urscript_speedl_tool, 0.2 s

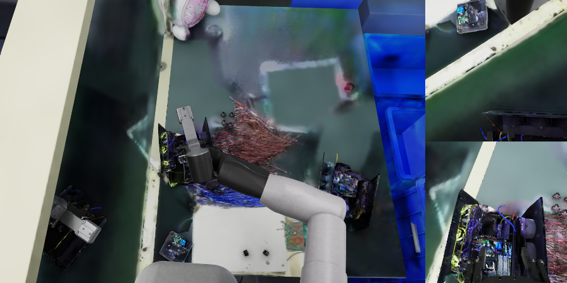R -54 1056 449, -14 83 54, 97 1 25, 53. L -353 1063 208, 27 96 -2, -50 12 -86, 23. Camera 1195, 2 92 40, 100 -2 0

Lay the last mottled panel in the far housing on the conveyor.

speedl(in_tool([-0.012, 0.050, -0.042, 0.05, 0.01, -0.06]), a=5) # right
rq_move(60) # right
speedl(in_tool([0.128, -0.049, 0.026, -0.05, -0.02, -0.13]), a=5) # left
rq_move(163) # left
